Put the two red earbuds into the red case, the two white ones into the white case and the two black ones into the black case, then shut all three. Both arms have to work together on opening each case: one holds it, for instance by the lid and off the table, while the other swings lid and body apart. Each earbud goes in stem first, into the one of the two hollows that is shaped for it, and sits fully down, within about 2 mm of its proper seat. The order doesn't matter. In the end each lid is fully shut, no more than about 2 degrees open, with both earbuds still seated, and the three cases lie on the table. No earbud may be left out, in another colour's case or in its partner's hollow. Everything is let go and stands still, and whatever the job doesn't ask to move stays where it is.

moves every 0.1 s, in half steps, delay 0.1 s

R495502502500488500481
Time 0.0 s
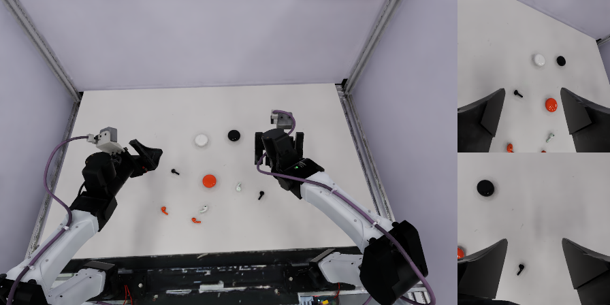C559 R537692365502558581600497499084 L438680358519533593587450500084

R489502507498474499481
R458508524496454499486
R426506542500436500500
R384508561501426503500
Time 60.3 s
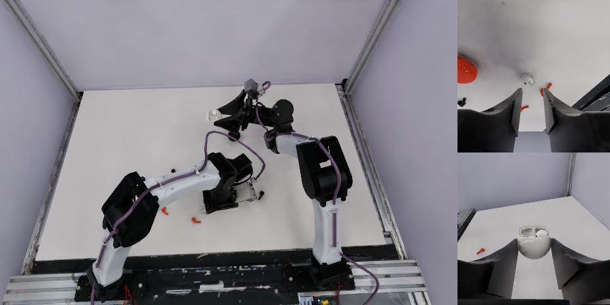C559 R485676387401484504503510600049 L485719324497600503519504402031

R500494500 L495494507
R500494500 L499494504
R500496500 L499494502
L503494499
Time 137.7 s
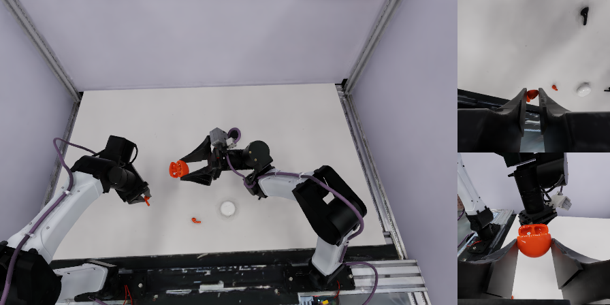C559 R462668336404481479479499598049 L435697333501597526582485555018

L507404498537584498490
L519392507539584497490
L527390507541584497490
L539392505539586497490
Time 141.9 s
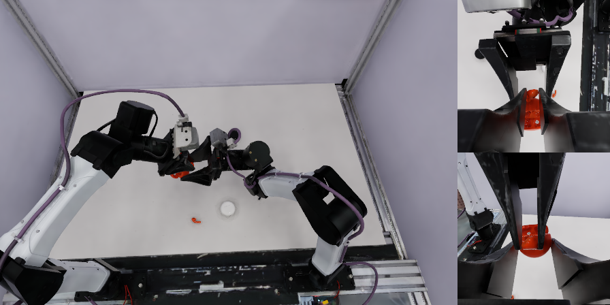C559 R462669336404481479479499598049 L476658333581555521518510402018

L504500514511492499500
L501500511510494501500
L496504511508492501500
L490506511508492503500
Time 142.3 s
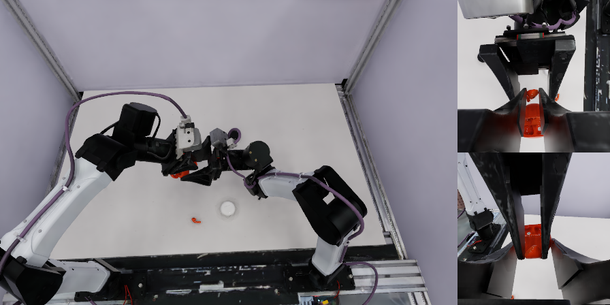C559 R462669336404481479479499598049 L477659334582553522518512402018

L487508512508492503500
L486502510508492503500
L486498510508492501500
L486492510508492501500
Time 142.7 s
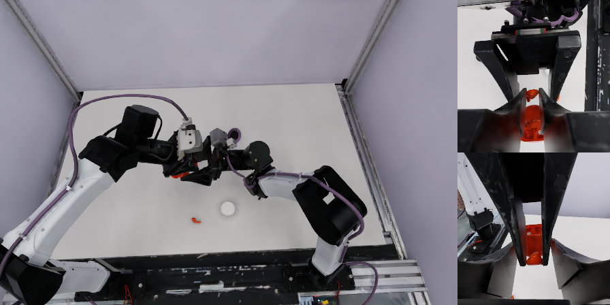C559 R462669336404481479479499598049 L478661334582553522518512402018

L487490508508492501500
L489488509508492501500
L487488506508492503500
L489490507508494503500
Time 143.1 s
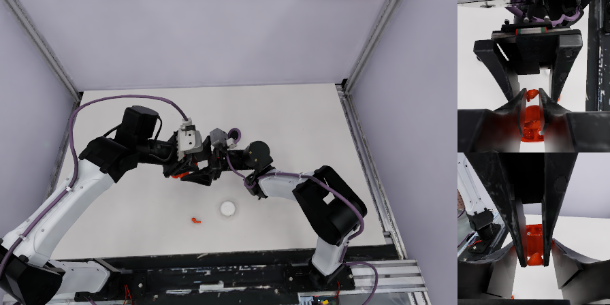C559 R462669336404481479479499598049 L477661334582553523519513403018

L492494506504496501500
L496500505
L499504504
L499504504
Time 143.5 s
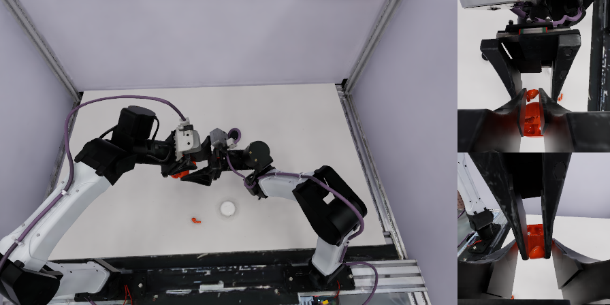C559 R462669336404481479479499598049 L477660334581552526521515403018

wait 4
L497510497
L492516493
L482512490
L475498487
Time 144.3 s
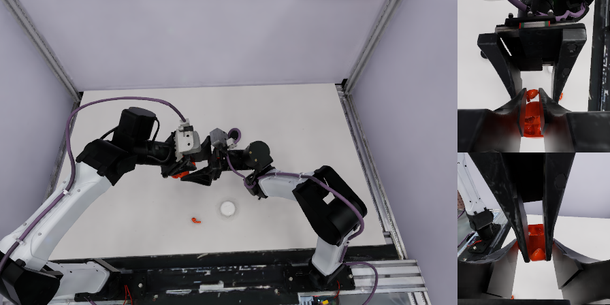C559 R462669336404481479479499598049 L476663334580554526522514403018

L479484488
L476484485
L474488483
L474490478
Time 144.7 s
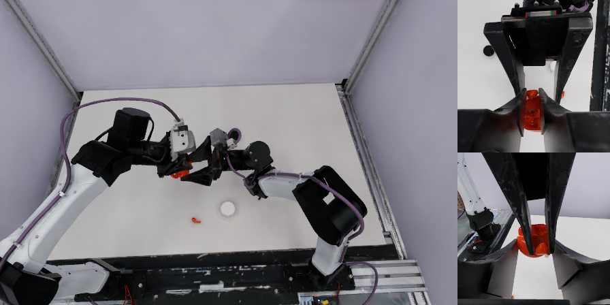C559 R462668336404481479479499598049 L473662335581552528523516404018

L478494478
L476496479
L475498481
L475498481496504505500
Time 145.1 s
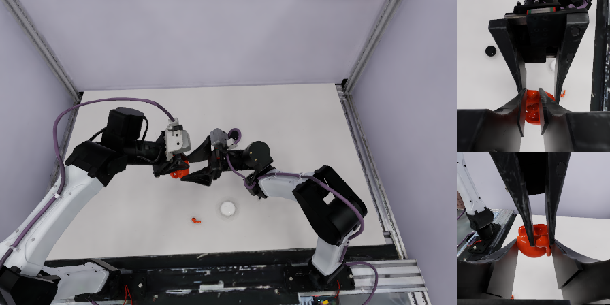C559 R462668336404481479479499598049 L471660335582551528523517404018

L481498481496504505500
L486498480496502505500
L488498479494502504500
L490498480494502504500
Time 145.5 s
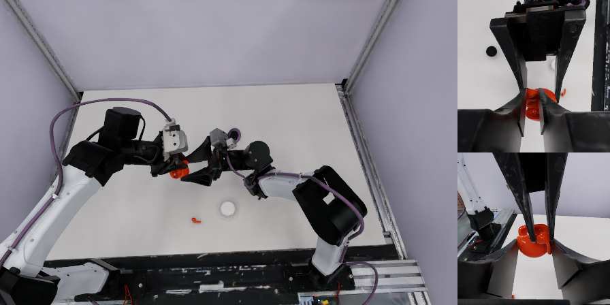C559 R462669336404481479479500598049 L470660335582550528522517404017

L489498482494502504500
L489498482494502504500
L489498482494502504500
L489498482494502504500
L489498482494502504500
L491500482494500504500
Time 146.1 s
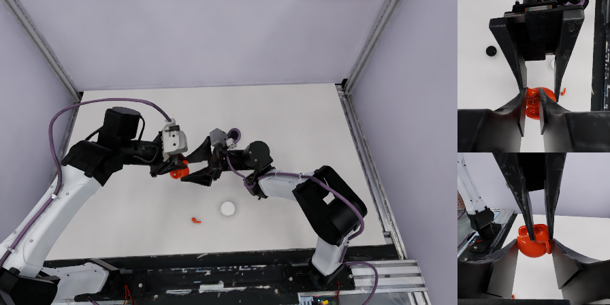C559 R462669336404481479478500598049 L470660334582551527521517404017

L494502485495500502500
L498504493
hold
L504498508
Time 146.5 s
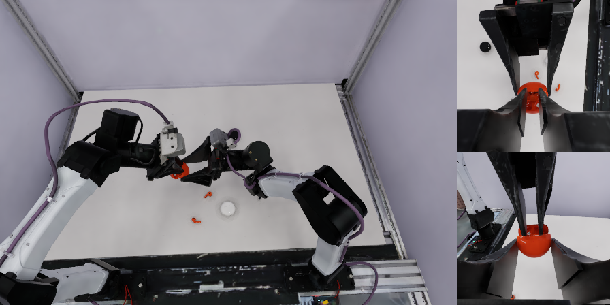C559 R462669336404481479478499598049 L468660331581553525521514403017

L505496510
L505496510
L505496510
L505496510
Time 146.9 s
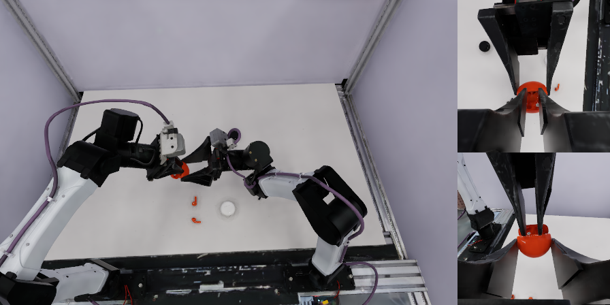C559 R462669336404481479478499598049 L468660331581554525521514403017

L506498508
L504498508
L504498506
L503500503
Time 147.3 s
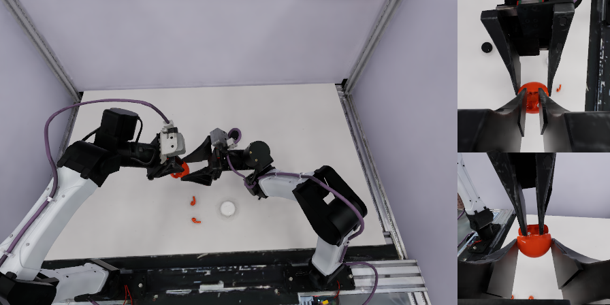C559 R462669336404481479479499598049 L468659332581553526521515403017

hold
hold
hold
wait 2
L503496497500502500490
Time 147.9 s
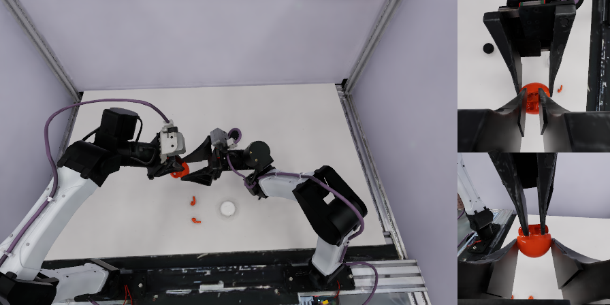C559 R462668336404481479479499598049 L468659332581552526521516404017

L506490496501502498490
L496480488504500495488
L483468481505496493500
L474462472508494490500
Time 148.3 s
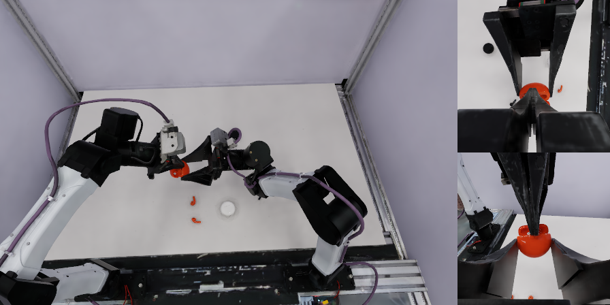C559 R462669336404481480479499598049 L469659333581552526521516404000

L468458464508494488500
L469466462506494489500
L475488464501496490500
L481506468494500492500
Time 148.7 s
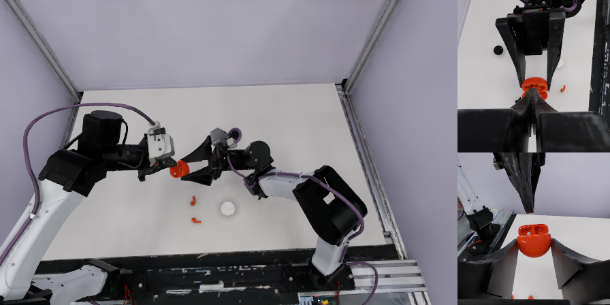C559 R462669336404481480479499598049 L464653330582547533525523406000

L485518471492500493500
L486512474494500492500
L488508473496502492500
L491506476498504493500
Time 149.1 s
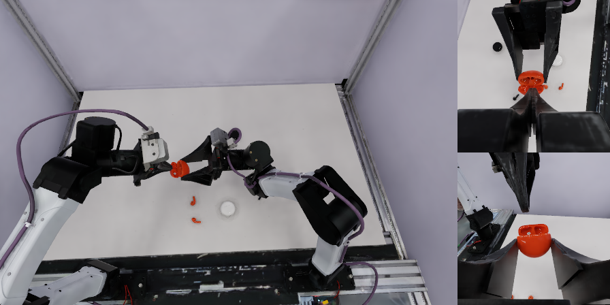C559 R462669336404481480479499598049 L462655328582547534527522406000

L496506482498504493500
L500510483498504493500
L501510485498504495500
L501502485498504495500
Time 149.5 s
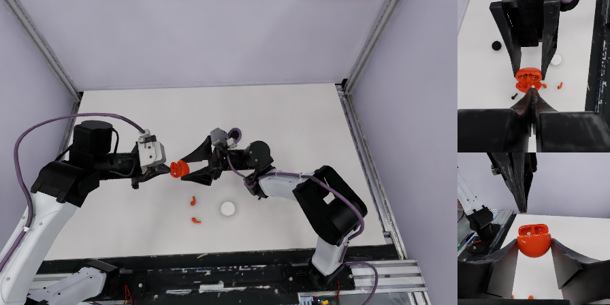C559 R462669336404481480479499598049 L461656327582546535528521406000

L501498485500504494500
L501498485500504494500
L501498485500504494500
L500498487499504496500
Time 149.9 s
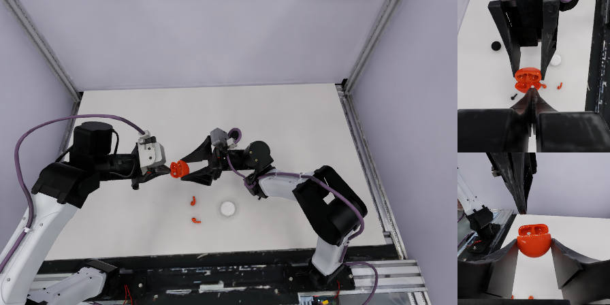C559 R462668336404481479479499598049 L461656326582545535528521406000

L501498492
L501502496
L501504498
L500504500
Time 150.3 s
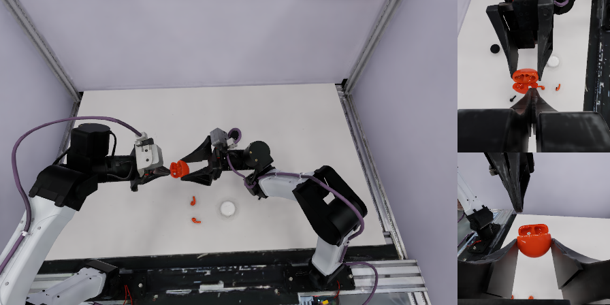C559 R462668336404481479479499598049 L461655325584543533527521406000

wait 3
L491492497
L483482494
R488516515503506499490 L479478493496486499535
R479532529505512498490 L482474490496474499535
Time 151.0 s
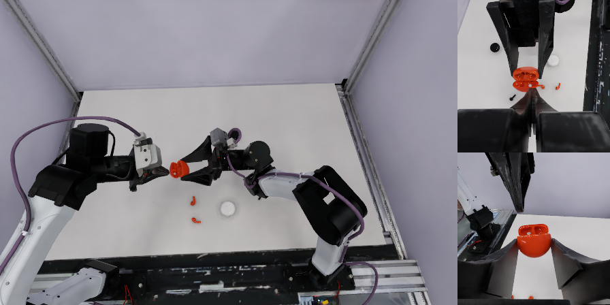C559 R462668336404481479479499598049 L459656325583544534528520406003

R465560564506518496490 L489484490495452496530
R453588598506524496490 L486498497493430495500
R447608621504526495490 L492536510490414492500
R448614626504528495490 L494558530490402492500
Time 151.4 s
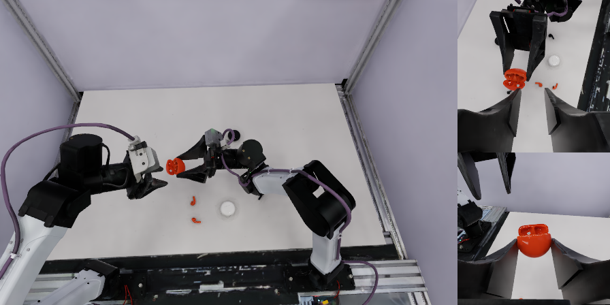C559 R457676343403483483483496599049 L459655321577543546543518411035

R452602625510528497490 L498582548491394490500
R454592626513528500490 L499586557495388490500
R462576610513528498490 L502596566500382487500
R470570591511528498490 L504598567503380484500
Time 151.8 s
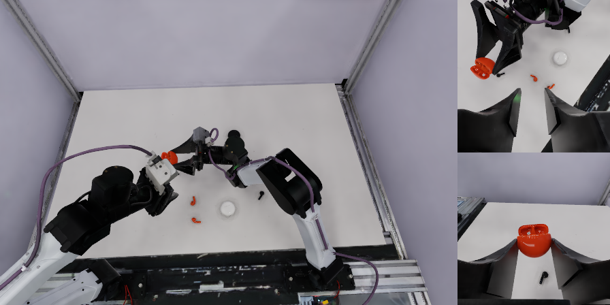C559 R448692359402485491492494600049 L464671321556550566571513431035

R487548561508524496490 L506602568508378484500
R496526541507518498490 L507602564510378482500
R500514525504512499490 L508594558515380480500
R500512519503508499490 L508588549518384479500
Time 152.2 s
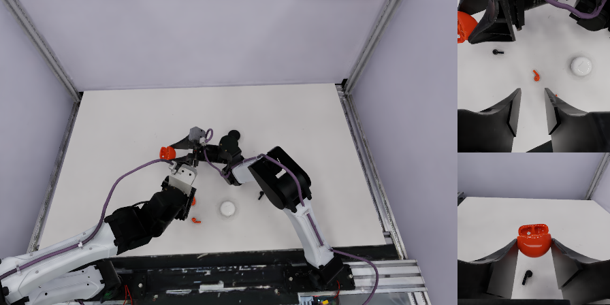C559 R446698366401486499501491600049 L469695327518557580594514469035

R500512517501506498490 L503566541521390477500
R499512515 L508544539525394477500
R500512513 L503516533526410481500
R501514509 L491506520523426489500
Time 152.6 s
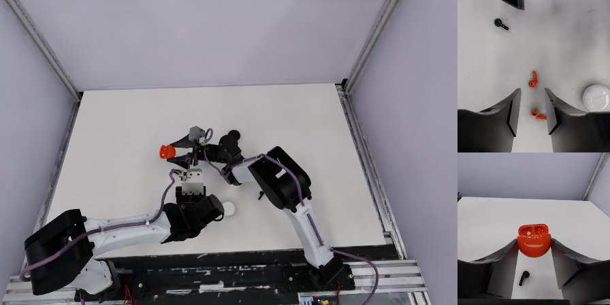C559 R446698368401486501502489599049 L473712333482559579598510515035

R502512507 L477502511520450496500
R501506503 L475502506520470503500
R501500503 L478494507519482507500
R501496503 L482486509518490510500
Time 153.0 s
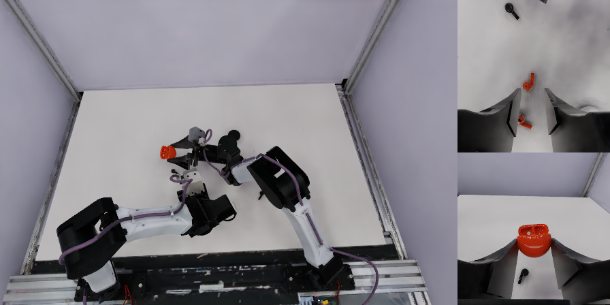C559 R445700368401487502503490599049 L473717335467559574592503539035

R502496501 L483482507517494512500
R502496501 L483480507516496514500
L483480507516496514500
L483480507514498515500
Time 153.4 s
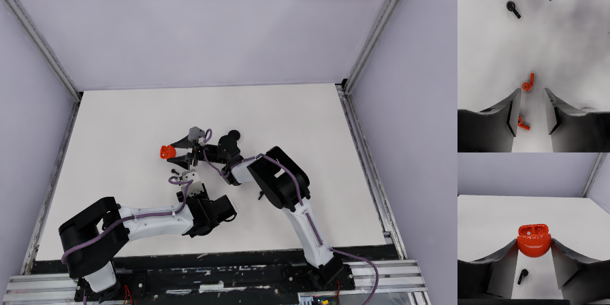C559 R445700368401487502503490599049 L473717335466559574591501541035

L485482507512498515500
L487484508511498512500
L492484510510498508500
L499486510508498503500
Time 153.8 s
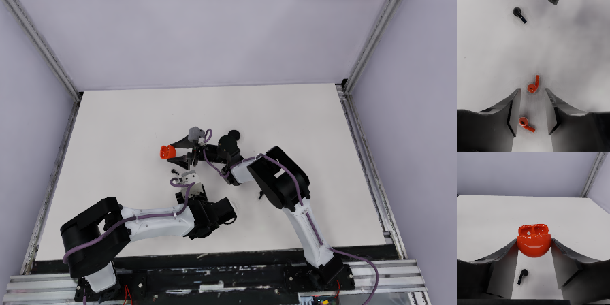C559 R445700368401487502503490599049 L471717335462554575591505542035

L504488508
L504492506
L504498501
hold
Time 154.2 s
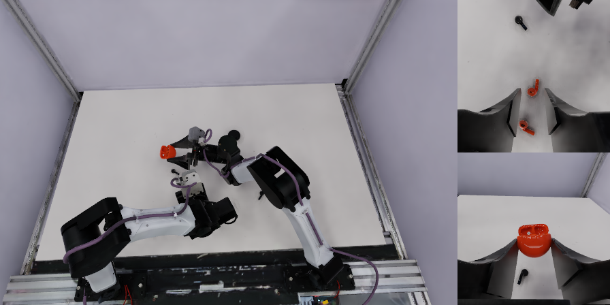C559 R445700368401487502503490599049 L471715336461551577591505542035

hold
L500514500500508500500
L497526501500514500500
L497530501500516500500
L496530501498512499500
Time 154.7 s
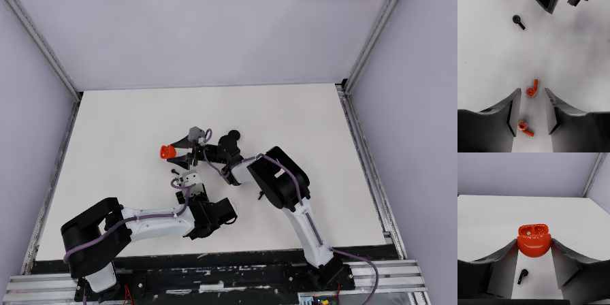C559 R445700368401487502503490599049 L471717336463551578591505540035

L505520504499508496500
L507518505500506494500
L501526498
L495526496
